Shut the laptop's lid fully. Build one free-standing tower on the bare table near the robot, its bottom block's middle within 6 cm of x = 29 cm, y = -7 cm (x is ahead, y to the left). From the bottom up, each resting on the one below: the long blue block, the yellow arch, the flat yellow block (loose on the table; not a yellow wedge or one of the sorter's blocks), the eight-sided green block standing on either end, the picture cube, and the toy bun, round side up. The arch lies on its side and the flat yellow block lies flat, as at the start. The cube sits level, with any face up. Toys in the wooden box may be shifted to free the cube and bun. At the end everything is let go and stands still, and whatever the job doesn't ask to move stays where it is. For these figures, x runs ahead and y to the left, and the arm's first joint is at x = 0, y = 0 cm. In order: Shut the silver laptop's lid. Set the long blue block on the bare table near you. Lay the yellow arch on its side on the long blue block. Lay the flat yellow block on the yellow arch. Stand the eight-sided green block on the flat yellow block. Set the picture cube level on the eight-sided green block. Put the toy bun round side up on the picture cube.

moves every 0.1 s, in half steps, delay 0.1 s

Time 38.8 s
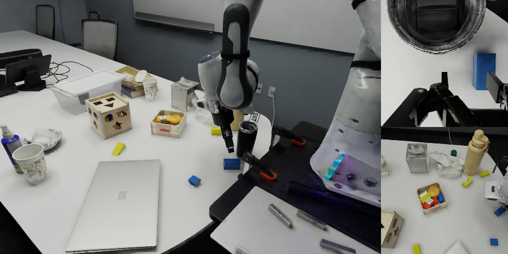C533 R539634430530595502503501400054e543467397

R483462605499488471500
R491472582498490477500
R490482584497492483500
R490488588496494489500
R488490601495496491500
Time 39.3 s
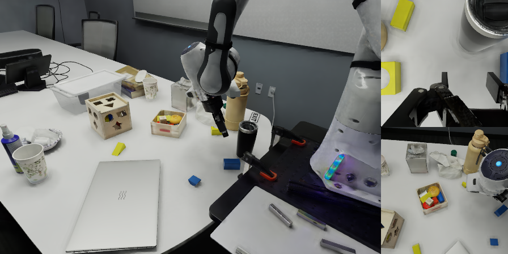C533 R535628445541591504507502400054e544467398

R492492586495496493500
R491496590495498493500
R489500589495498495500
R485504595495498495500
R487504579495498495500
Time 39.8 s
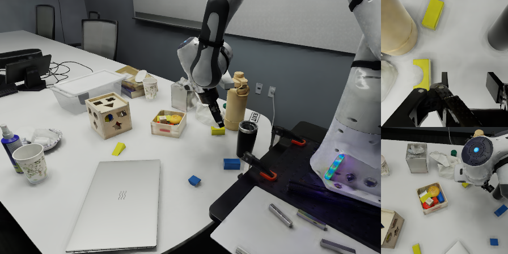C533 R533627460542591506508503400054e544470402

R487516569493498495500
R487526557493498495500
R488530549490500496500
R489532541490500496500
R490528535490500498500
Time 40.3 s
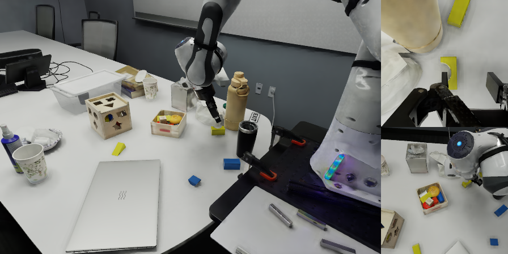C533 R531629472543590507509504400054e542476407

R492518523490500498500
R494518513490500498500
R495516507490502498500
R495518503490502498500
R495520503490502498500
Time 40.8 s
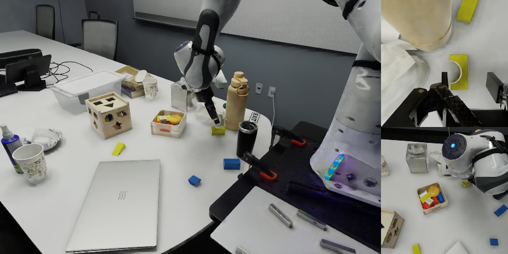C533 R530633475543590507509504400054e541481410

R495522503490502498500
R496518501490502498500
R498512502492502499500
R498508502492500499500
R496502501492502501500
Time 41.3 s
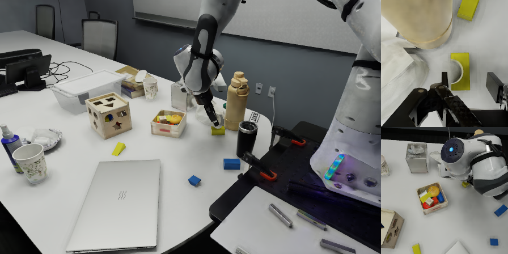C533 R530636475544590507509503400054e540483411

R496500501492502501500
R496500501492502501500
R498500502492500499500
hold
hold
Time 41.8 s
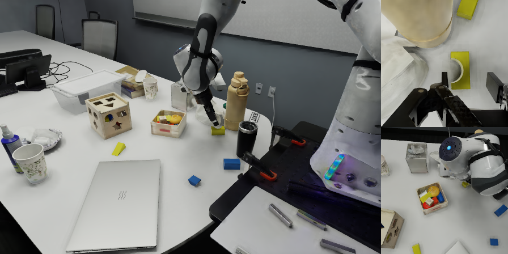C533 R530636476544590504509501400054e541484412

hold
hold
hold
hold
hold
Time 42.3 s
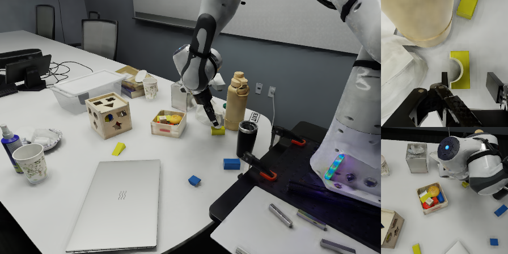C533 R530636476544590503509499400054e541485413

hold
R499516504500498500505
R497530506500498500505
R497532506
R495538505
R495538505
R495536507
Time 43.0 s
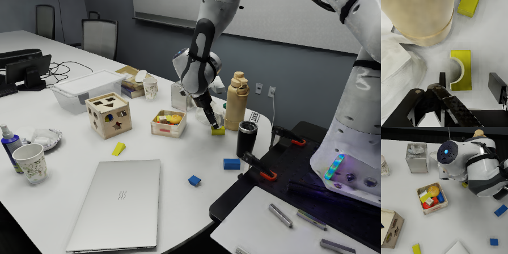C533 R530640476545589503510498400059e540488413

R495532507
R493530507
R493528507
R493522507503500505500
R493522507503500505500
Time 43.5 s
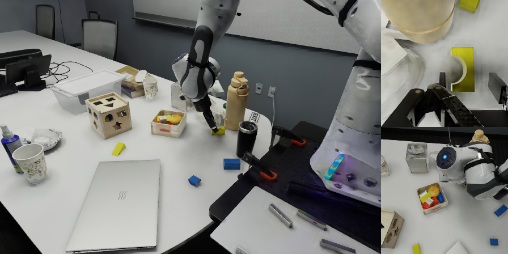C533 R530645476546589503510498401059e539492414

R493522507503500505500
R493520507503500507500
R493516507503500507500
R493512507503500507500
R493510507503500507500
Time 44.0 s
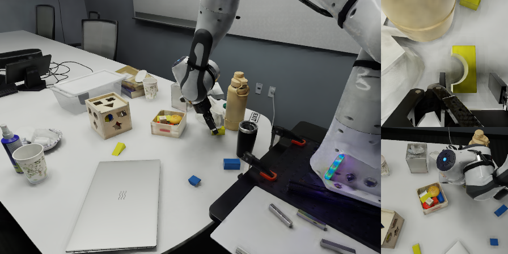C533 R530647476546589503510497401059e538493415

R493508507503500507460
R493508507503500507460
R495506503503500505460
R498504502502500502460
R500502498502500500464
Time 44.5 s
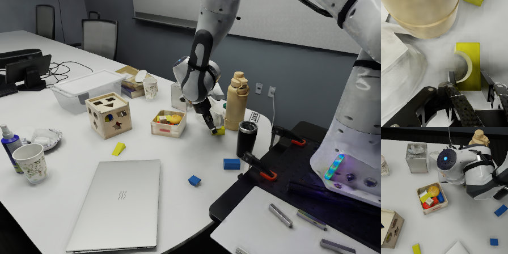C533 R529648477544590503510499401033e539494415

R500500498502500500471
R500500498502500500471
R500500498502500500471
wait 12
R503480496
R503460496
R503424480
R508388463
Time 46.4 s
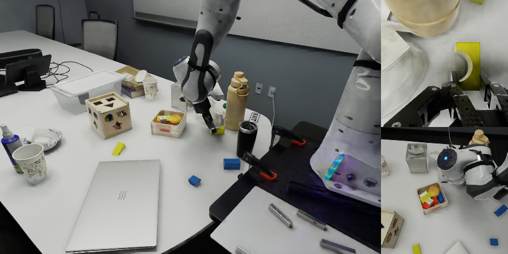C533 R529648477543590504511499401030e539494415

R515360432
R523344407
R528374417
R536376405499502494490
R541378395499506492490
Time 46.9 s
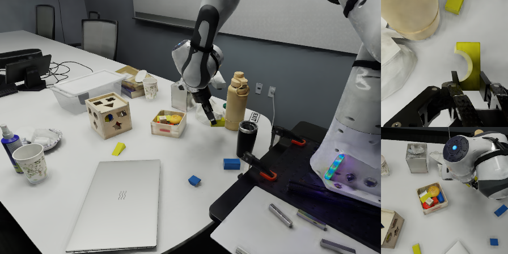C533 R527632469541591505511500401030e542478409

R546372382499508492490
R541394407499506492490
R540390401499506494490
R544390394499506494490
R547386376501508492490
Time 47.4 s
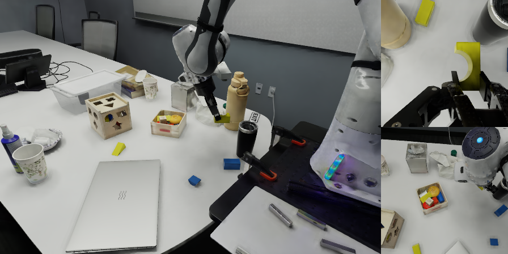C533 R529616451541591502507499400030e550461397

R540406401501506492490
R538432405501504494490
R539456409501504494490
R542474405501506494490
R536506415501504494490
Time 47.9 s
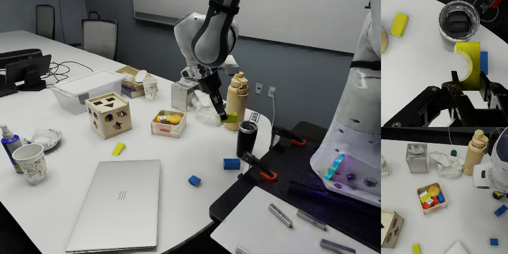C533 R532606434542591501504499400030e558451389

R526532427
R520556442502502498490
R514546464
R512562478
R508572487
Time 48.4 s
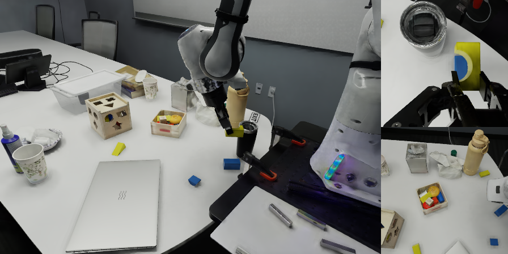C533 R536613422542591500502499400030e555452387

R506586489
R505570493
R502568498
R497560506
R494556509
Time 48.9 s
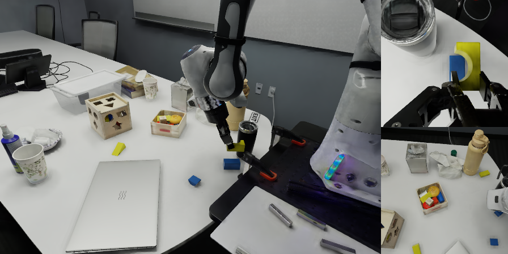C533 R538626418542591500501499400030e547460390

R494546509
R494540509
R494534509
R494530509
R496524510
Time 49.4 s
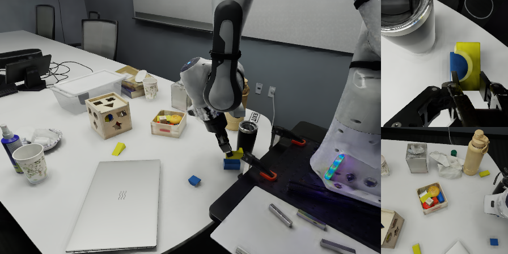C533 R537634418543590500502499400030e541467392

R496520510
R496520510
R496516510
R497514508
R499512508
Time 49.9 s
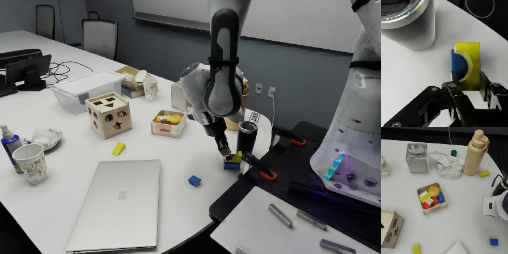C533 R537638419543590500502499400030e538470393

R499510508
R499506508
R497504508
R496500510
R497500508
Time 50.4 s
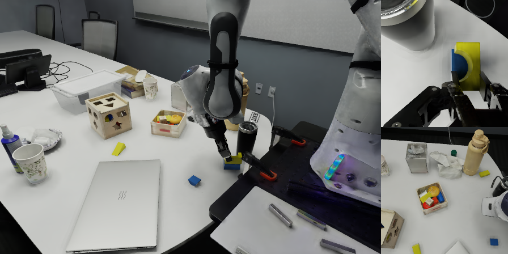C533 R537640419543590500502499400030e537471393

R499500508
R501498504
R504498503
R506498503
R506496503
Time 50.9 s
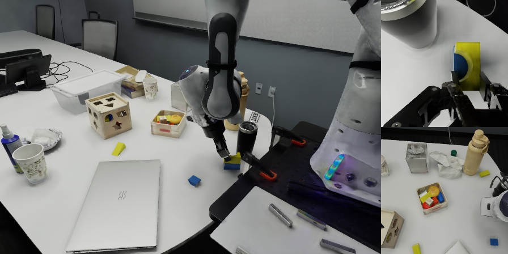C533 R536640419543590501501500400030e537472393

R504496501
R502498500
R502498500
hold
R500498500500500500525
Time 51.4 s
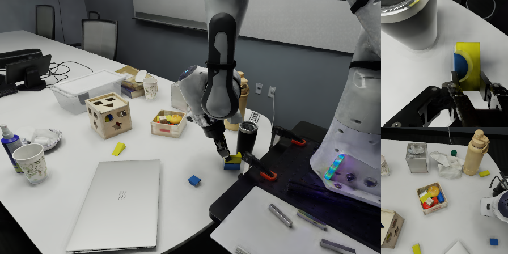C533 R537640419544590500501500400030e537472393

R500498500500500500525
R500498500500500500525
R500498500500500500517
R500498500500500500508
hold
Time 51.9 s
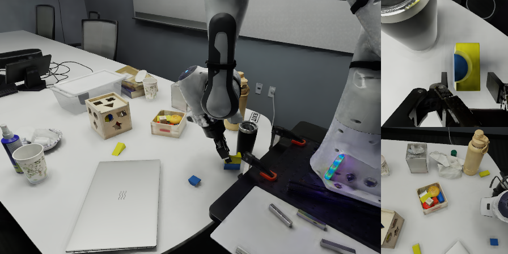C533 R537640419544590500501500400055e537472393

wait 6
R500480500
R500460500
R501428504499500508500
R505400507500500514500
R525376520496504524500
R545360532493508531500
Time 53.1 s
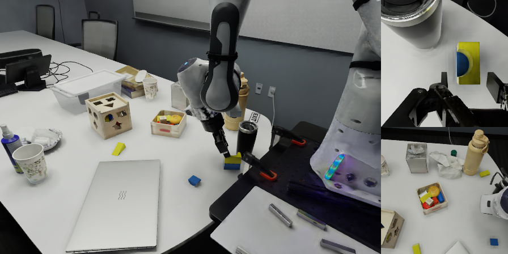C533 R535633421542591501501501400055e542466393

R564378545490510537500
R571400552490512539500
R567426549490512539500
R561454548490512539500
R554474551492510539500
